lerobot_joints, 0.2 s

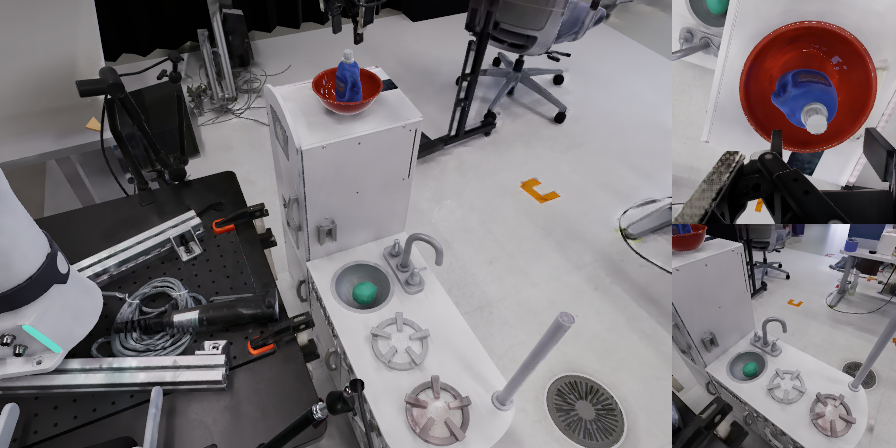R joints 33 33 -1 -86 -2 123 12, 612 378 545, 6 0 -100, -37 93 -2, 62. Camera 288 -472 965, 22 63 -74, 94 -33 0
{"j1.pos": 33.2, "j2.pos": 33.4, "j3.pos": -1.1, "j4.pos": -86.4, "j5.pos": -2.2, "j6.pos": 123.0, "j7.pos": 11.6, "grip.pos": 70}

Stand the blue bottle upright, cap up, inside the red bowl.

{"j1.pos": 33.2, "j2.pos": 30.9, "j3.pos": -0.9, "j4.pos": -86.6, "j5.pos": -2.3, "j6.pos": 120.7, "j7.pos": 11.3, "grip.pos": 70}
